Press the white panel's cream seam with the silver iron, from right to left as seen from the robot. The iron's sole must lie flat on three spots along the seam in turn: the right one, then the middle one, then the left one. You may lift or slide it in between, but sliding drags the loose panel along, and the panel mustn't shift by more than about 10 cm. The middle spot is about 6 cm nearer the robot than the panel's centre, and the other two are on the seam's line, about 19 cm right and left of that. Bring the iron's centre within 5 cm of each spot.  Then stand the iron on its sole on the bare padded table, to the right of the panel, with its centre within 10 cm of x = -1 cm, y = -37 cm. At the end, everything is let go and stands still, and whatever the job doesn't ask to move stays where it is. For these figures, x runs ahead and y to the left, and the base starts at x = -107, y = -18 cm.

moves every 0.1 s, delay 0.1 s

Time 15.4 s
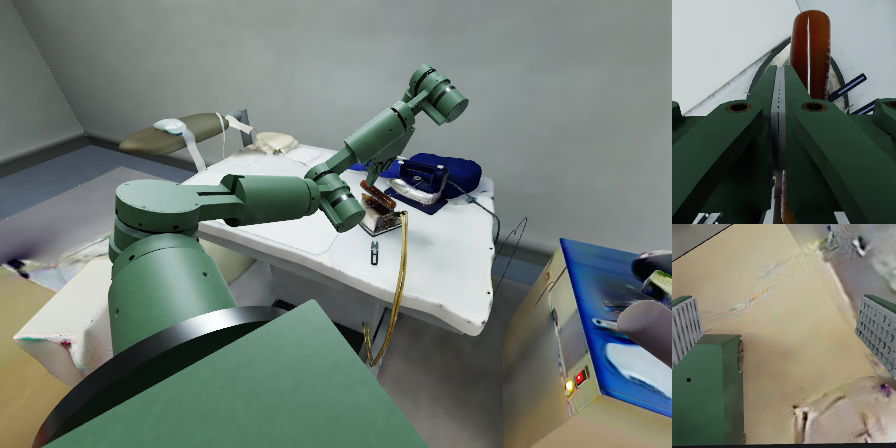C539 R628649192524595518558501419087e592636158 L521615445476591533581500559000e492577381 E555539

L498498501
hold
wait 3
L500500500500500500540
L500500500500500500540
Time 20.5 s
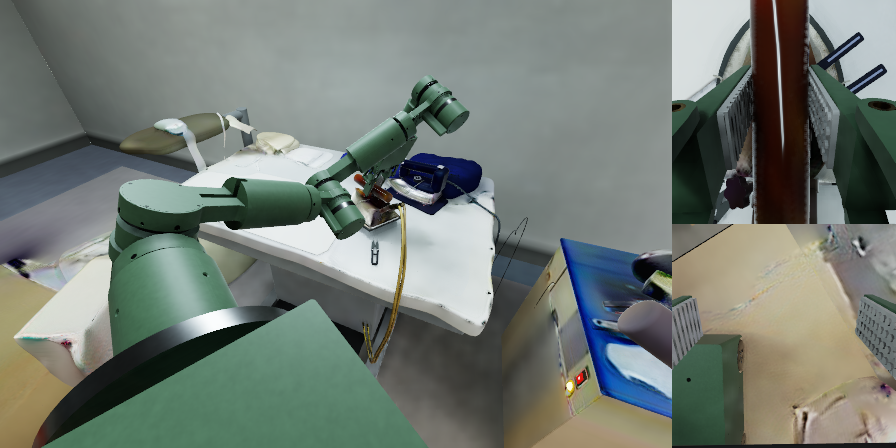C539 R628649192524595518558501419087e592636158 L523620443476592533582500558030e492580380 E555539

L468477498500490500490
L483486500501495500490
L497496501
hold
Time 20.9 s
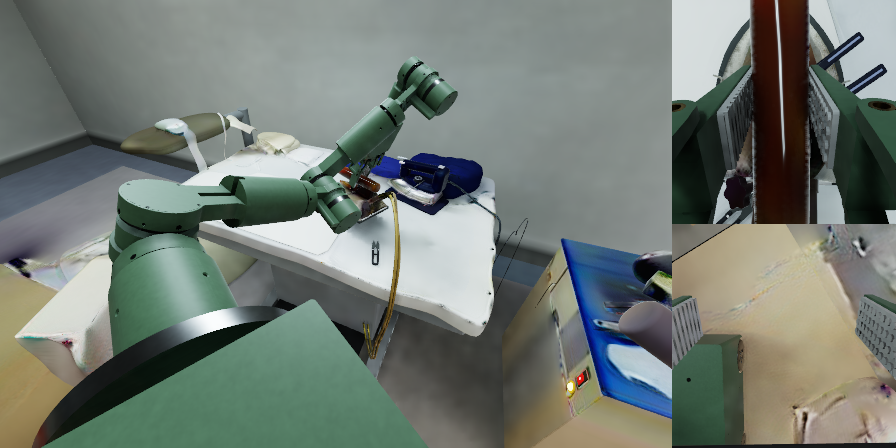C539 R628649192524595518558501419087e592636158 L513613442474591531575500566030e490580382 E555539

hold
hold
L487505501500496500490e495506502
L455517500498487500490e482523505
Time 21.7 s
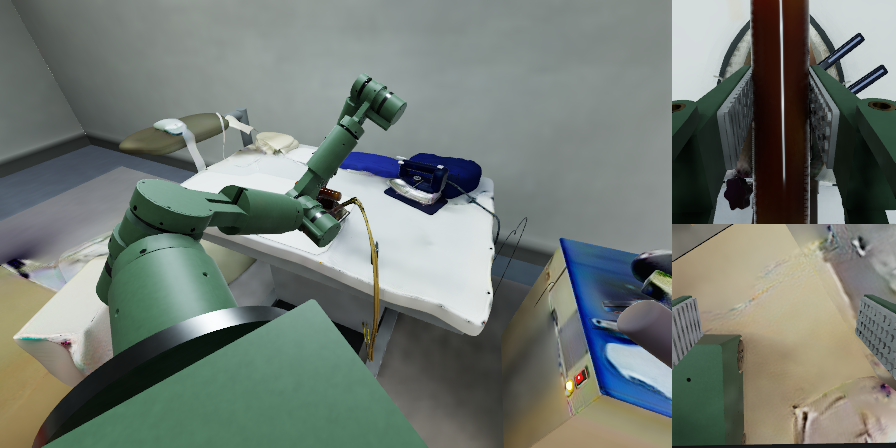C539 R628649192524595518558501419087e592636158 L477623439465592518546501589030e476595384 E555539

L478503496501493501490e490507500
L497500499
hold
hold
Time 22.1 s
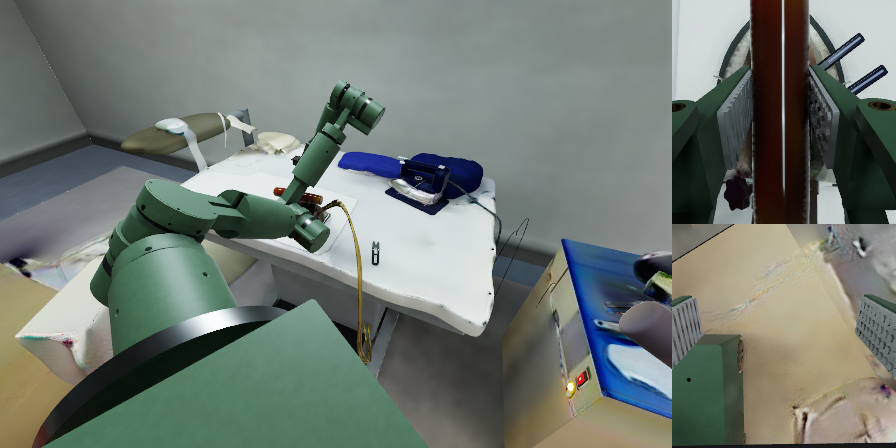C539 R628649192524595518558501419087e592636158 L467625437462591515536500593030e470600384 E555539

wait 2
L500501500
L500502500
hold
L500501500
L500502500
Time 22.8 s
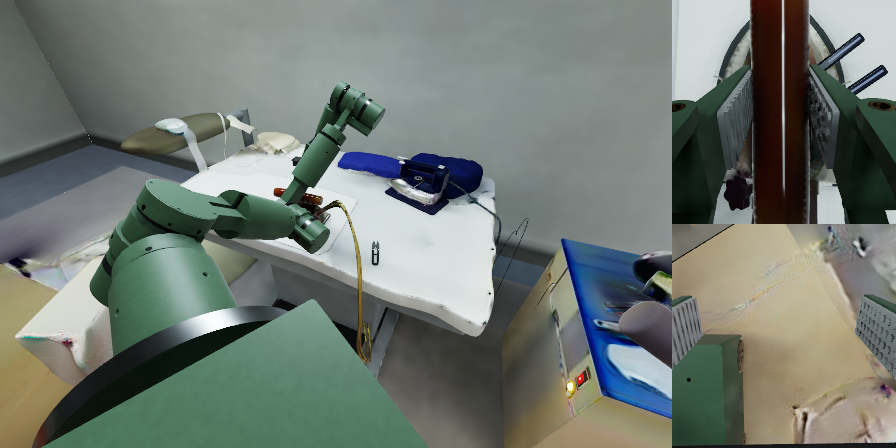C539 R628649192524595518558501419087e592636158 L467626437462591515536500593030e470600384 E555539

hold
L500502500
L500502500
L500502500
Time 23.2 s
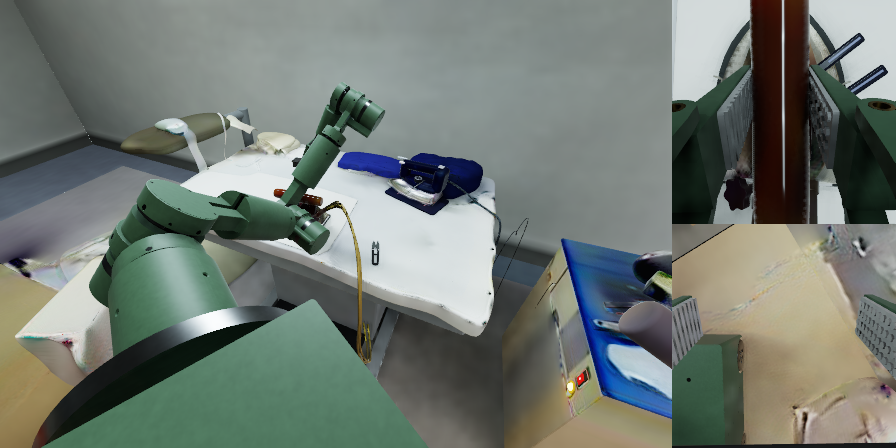C539 R628649192524595518558501419087e592636158 L467626437462591515536500593030e470601384 E555539

Le505502496
L500502500e506502496
L500503500
L500502500
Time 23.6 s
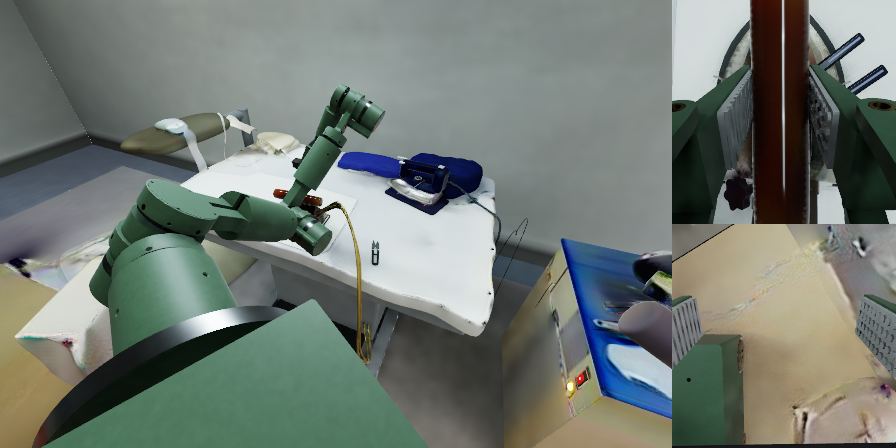C539 R628649192524595518558501419087e592636158 L467627437462591515536500593030e471601383 E555539

L500500500
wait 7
L500497500
L500494500
L495489502
L490486504
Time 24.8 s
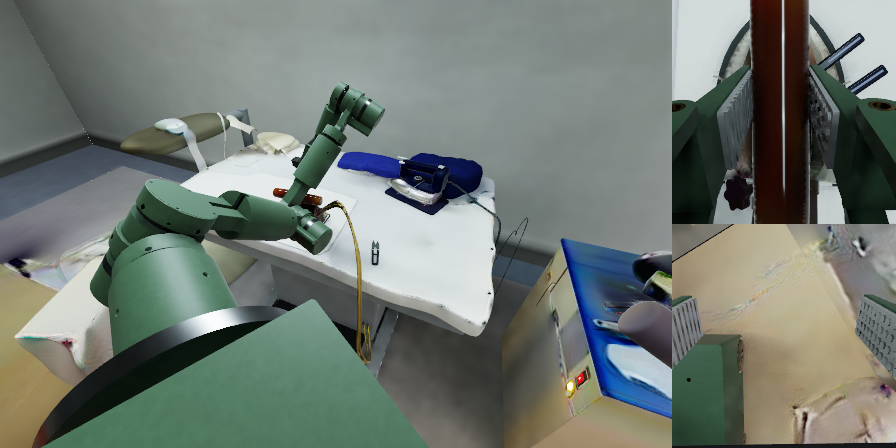C539 R628649192524595518558501419087e592636158 L466625437462591515536500593030e471600384 E555539

L484484507
L479483509
L487490506
L497498502
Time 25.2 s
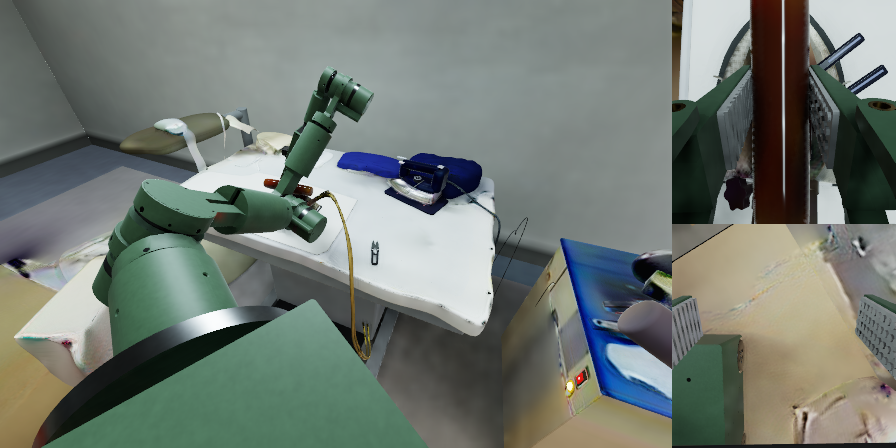C539 R628649192524595518558501419087e592636158 L459619440462591515536500593030e468596387 E555539

Le504501498
Le505501498
hold
hold
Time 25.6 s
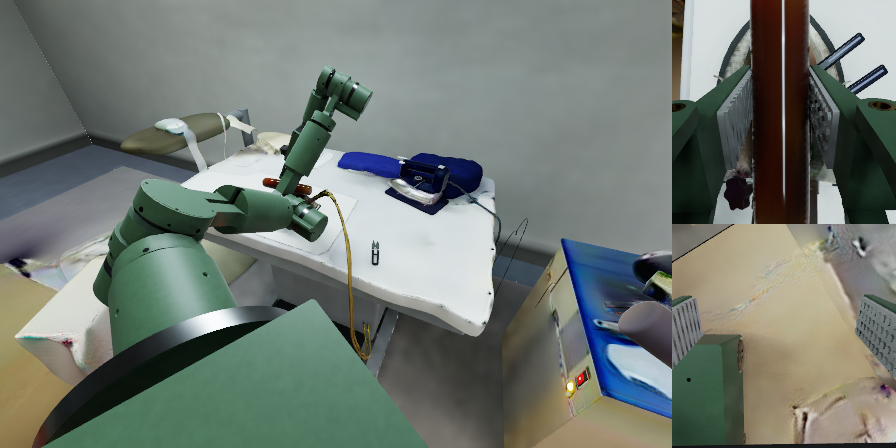C539 R628649192524595518558501419087e592636158 L459618440462591515536500593030e468596387 E555539

hold
L479507510e489503502
L431519532498500500490e460507508
L395520542e440505510
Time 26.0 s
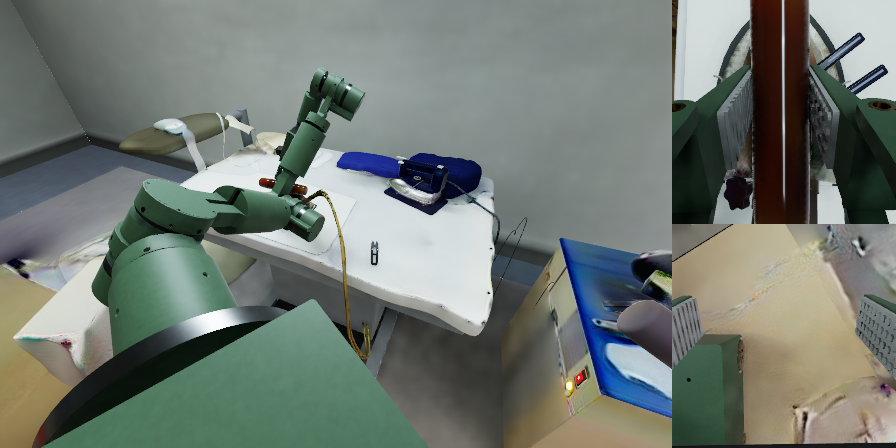C539 R628649192524595518558501419087e592636158 L451621445463592515537500593030e464597388 E555539

L412510529501499501490e452502506
L463502509e481502501
L494500500
hold
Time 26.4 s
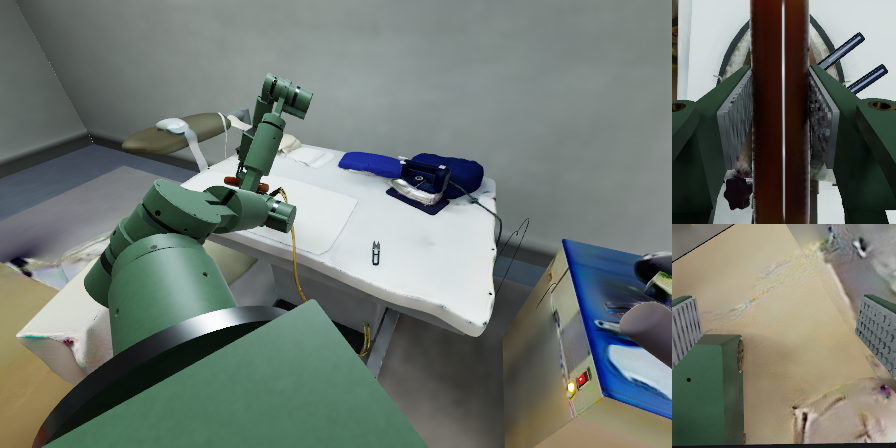C539 R628649192524595518558501419087e592636158 L423625454462591514536500593030e448598390 E555539

hold
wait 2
L500501500
L500502500
hold
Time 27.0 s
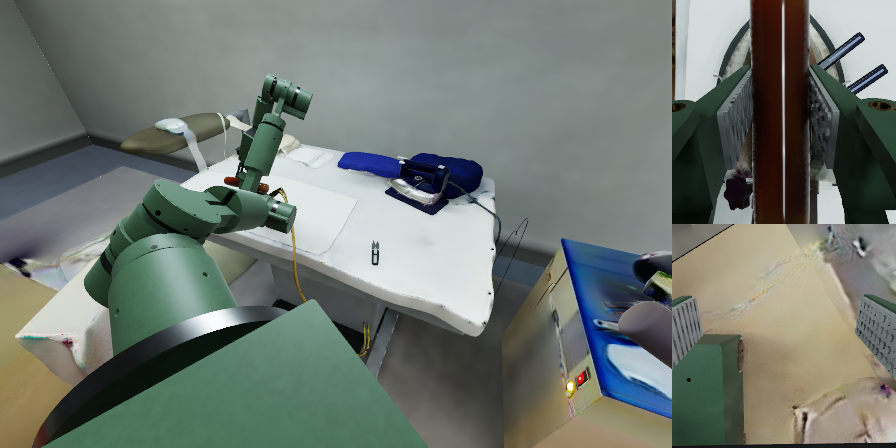C539 R628649192524595518558501419087e592636158 L423626454462591514536500593030e448598390 E555539

hold
L500501500
L500502500
L500502500
L500502500
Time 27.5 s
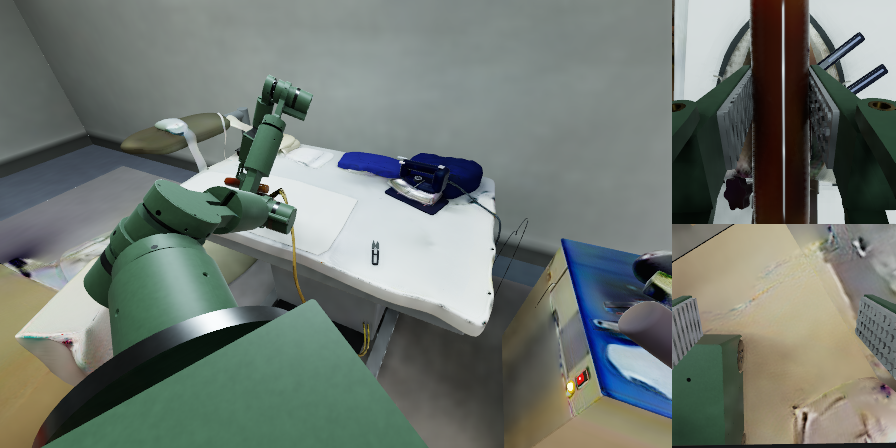C539 R628649192524595518558501419087e592636158 L423626454462591514536500593030e448599390 E555539

L500502500
L500502500
L500502500
L500503500
L500503500
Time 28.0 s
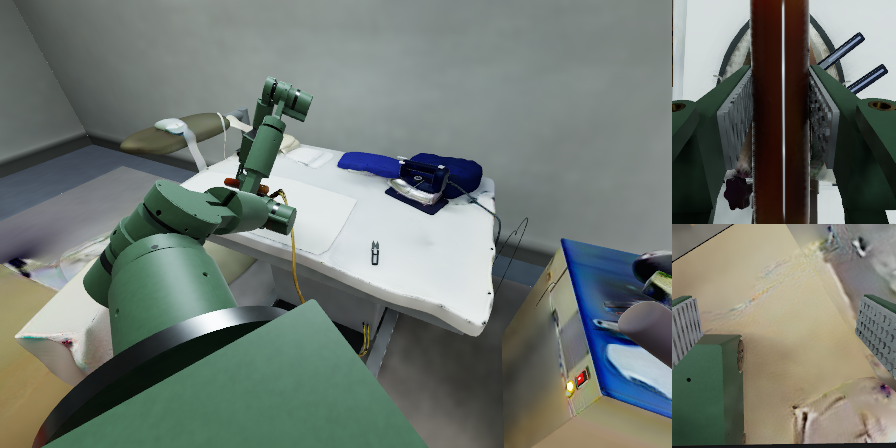C539 R628649192524595518558501419087e592636158 L423627454461591515536500593030e448599390 E555539

L500500500
hold
L500500500
L500500499
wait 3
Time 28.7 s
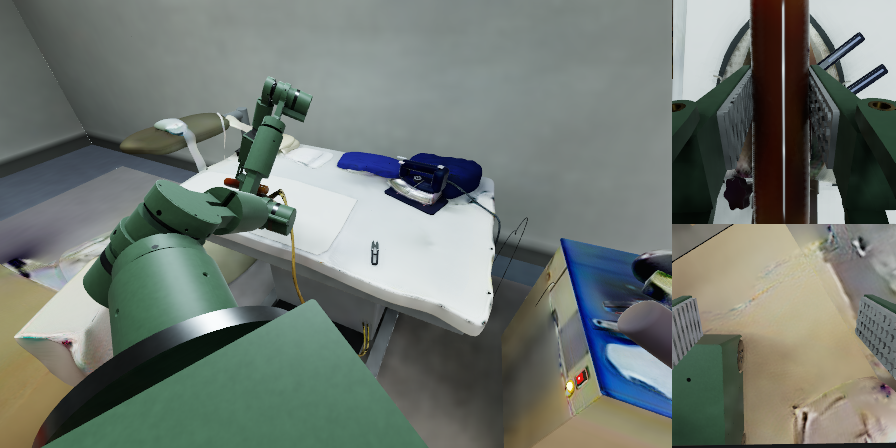C539 R628649192524595518558501419087e592636158 L423627454462591515536500593030e448599390 E555539

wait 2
L500496500
L500493500
L495489502
L490485504
L483483506
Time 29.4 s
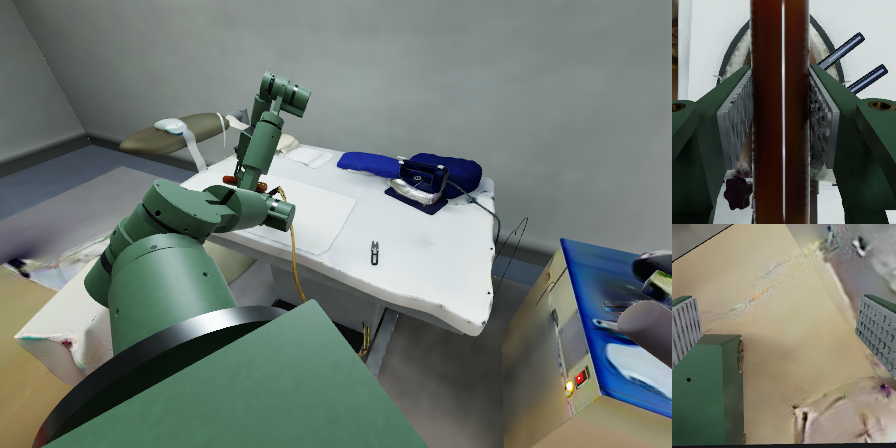C539 R628649192524595518558501419087e592636158 L422624455462591514536500593030e447597391 E555539

L478482509
L487489505
L497497501
hold
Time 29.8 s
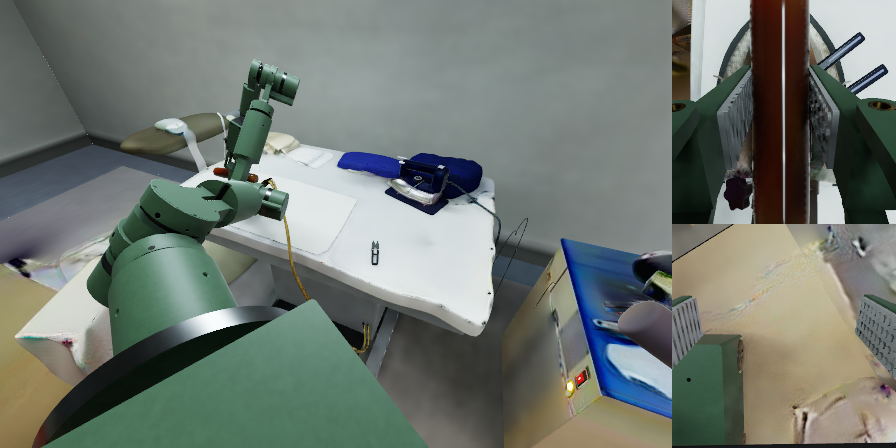C539 R628649192524595518558501419087e592636158 L415618457462591514536500593030e443592393 E555539

hold
hold
L491500505e496498501
L471504515e487493503
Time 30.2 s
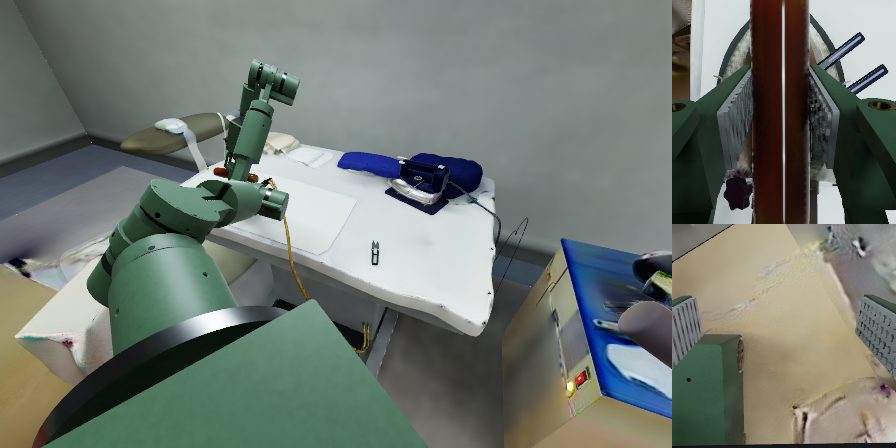C539 R628649192524595518558501419087e592636158 L415618457462591515536500593030e442591393 E555539

L449508524499500501490e477487504
L436511526e472482504
L434512522e471482502
L443510515501500499490e475484501
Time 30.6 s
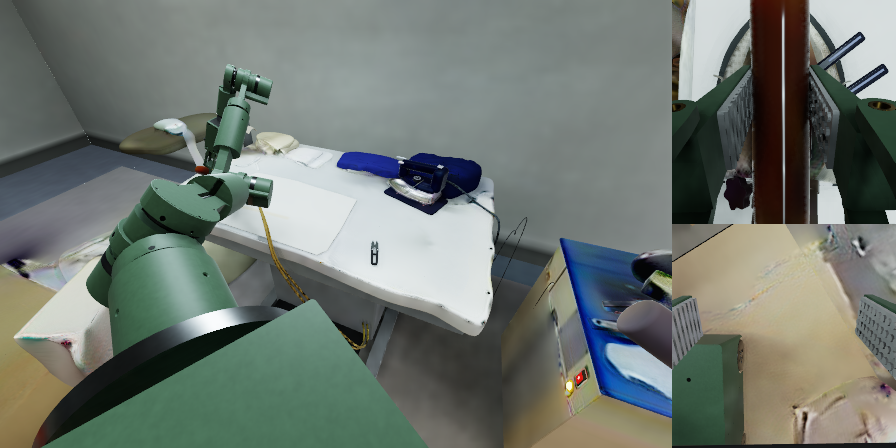C539 R628649192524595518558501419087e592636158 L392623468461591514536501593030e434586394 E555539

L464506507e485490500
L487502501e495495500
L498500500
hold
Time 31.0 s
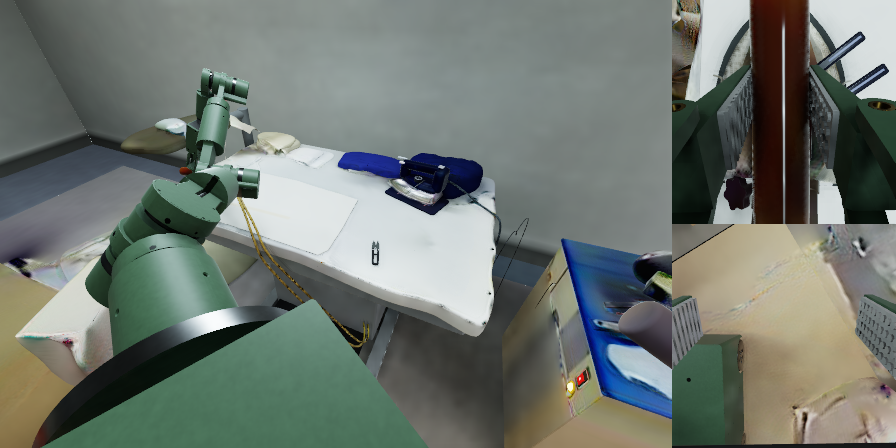C539 R628649192524595518558501419087e592636158 L379625470462591515536500593030e428582395 E555539

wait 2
L499500500
L499501500
hold
L500501500
L500502500
hold
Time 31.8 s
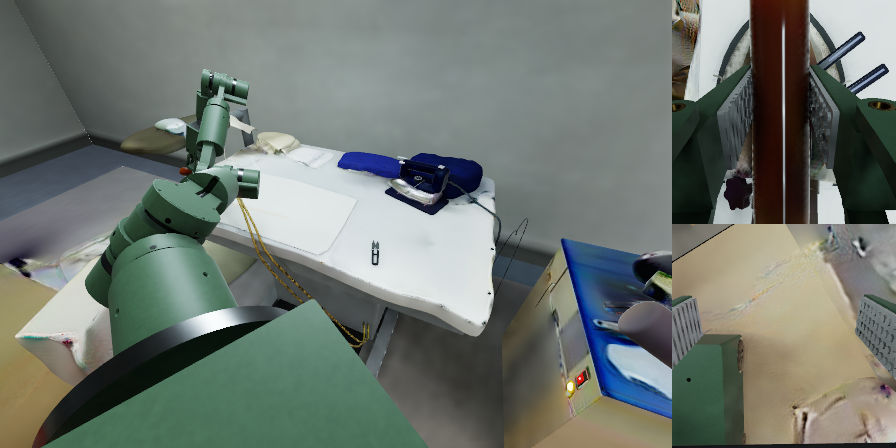C539 R628649192524595518558501419087e592636158 L379626470462591515536500593030e428583394 E555539

L500502500
L500502500
L500502500
hold
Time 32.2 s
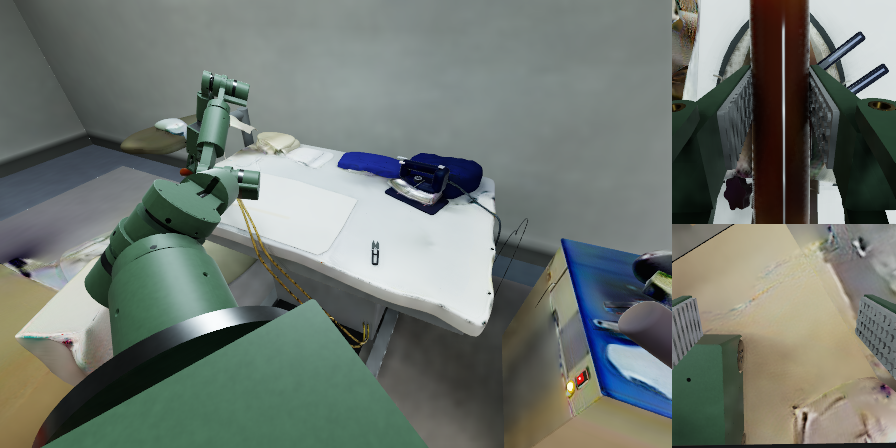C539 R628649192524595518558501419087e592636158 L379627470462591515537500593030e428583394 E555539

L500502500
L500502500
L500502500
L501503500
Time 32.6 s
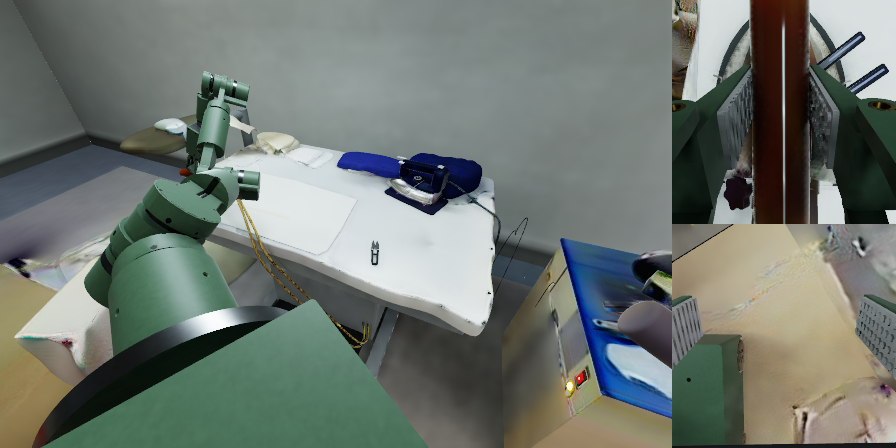C539 R628649192524595518558501419087e592636158 L379627470462591515536500593030e428584394 E555539

L501503500
L500500500
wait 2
L501500499
L501499498
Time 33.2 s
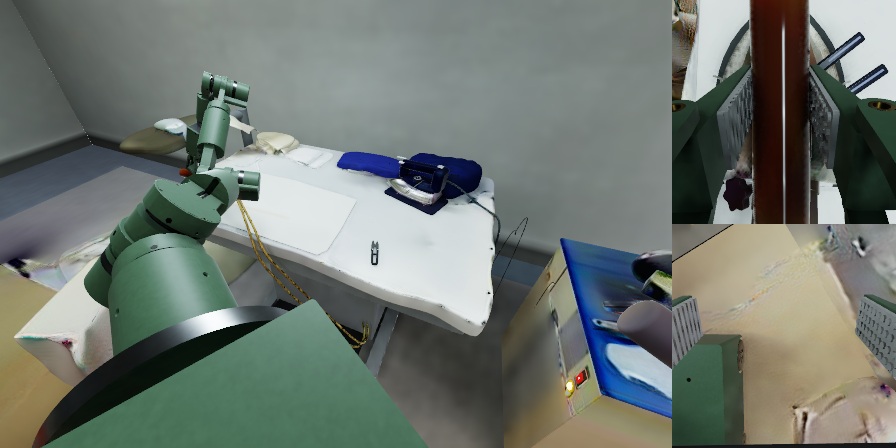C539 R628649192524595518558501419087e592636158 L379627470462591515536500593030e428584394 E555539

hold
hold
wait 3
L501496500
L501492500
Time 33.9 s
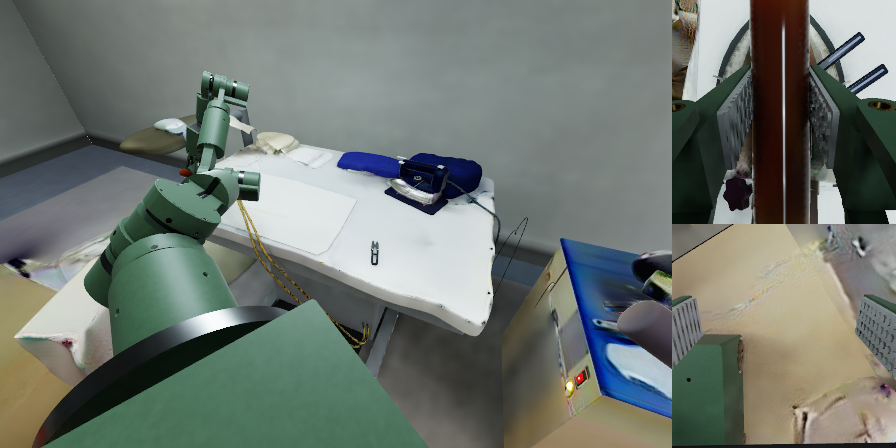C539 R628649192524595518558501419087e592636158 L379627470462591515537500593030e428584394 E555539

L507485498500501500490
L514479496500502501490
L528474494501504500490
L538471491501505500490
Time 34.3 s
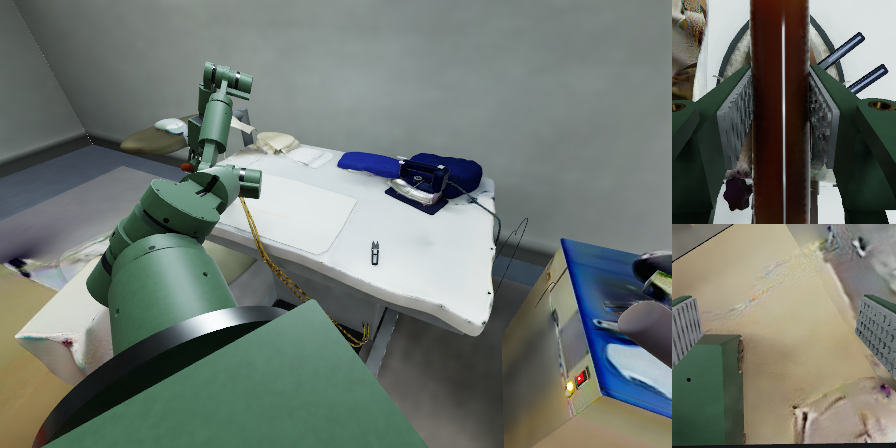C539 R628649192524595518558501419087e592636158 L385620468462591515539500592030e430582395 E555539

L542470491501506500490
L545470490500506500490
L545470489500506500490
L545469490501506500490
